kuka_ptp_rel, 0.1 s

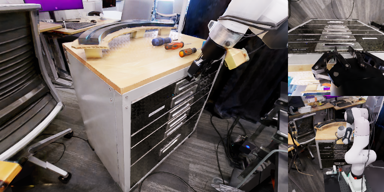R joints -2 20 2 -138 -64 178 68, 532 72 -65, 35 -3 -94, 9 100 0, 47. Camera 341 602 201, 52 -62 -59, -74 -67 6

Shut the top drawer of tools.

PTP_REL {A1 0.47, A2 -3.58, A3 -0.34, A4 -3.68, A5 -0.95, A6 0.21, A7 1.27}
GRIP(46.3)
